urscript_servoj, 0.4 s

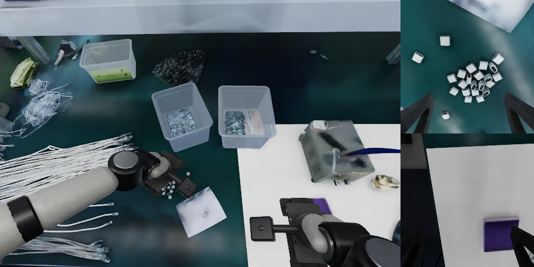R joints -53 73 -75 -142 -6 58 -58, 289 -179 149, -5 1 -100, 100 -1 -5, 89. L joints -55 40 -76 -88 -21 10 -62, 444 139 49, -1 -1 -100, -84 55 0, 75. Camera 259 10 669, 49 4 -87, 3 -100 -3
servoj([-0.9319, 1.2739, -1.3119, -2.4734, -0.0962, 1.0154, -1.0207]) # right
rq_move(2) # right
servoj([-0.9603, 0.6924, -1.3202, -1.5403, -0.3597, 0.1750, -1.0766]) # left
rq_move(43) # left

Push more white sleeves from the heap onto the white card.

servoj([-0.9399, 0.6860, -1.2995, -1.4807, -0.3890, 0.1111, -1.0699]) # left
rq_move(42) # left
